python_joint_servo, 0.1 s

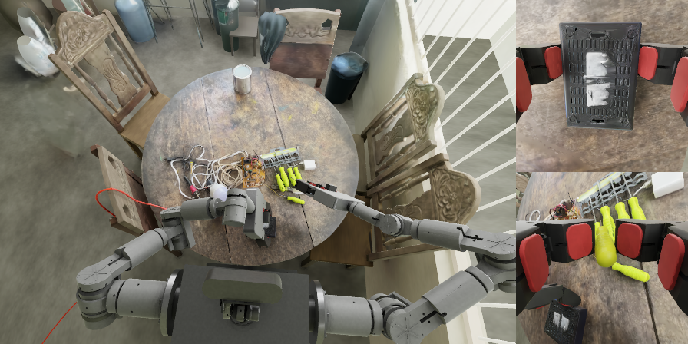R joints 17 36 116 114 -44 -14 0, 508 -202 141, 54 53 -66, 11 -82 -56, 2. L joints -133 -114 160 -86 -38 102 0, 322 -60 31, 0 -26 -97, -100 3 0, 75. Camera 28 -24 1317, 40 2 -91, 8 -100 1
right.servo_j([0.305, 0.631, 2.022, 1.994, -0.770, -0.239, 0.004])
right.gripper.move(0.002)
left.servo_j([-2.320, -1.992, 2.801, -1.500, -0.664, 1.786, 0.005])
left.gripper.move(0.075)

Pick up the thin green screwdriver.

right.servo_j([0.552, 0.881, 1.903, 1.949, -0.410, -0.119, 0.169])
right.gripper.move(0.000)
left.servo_j([-2.301, -1.983, 2.820, -1.503, -0.648, 1.769, 0.005])
left.gripper.move(0.072)
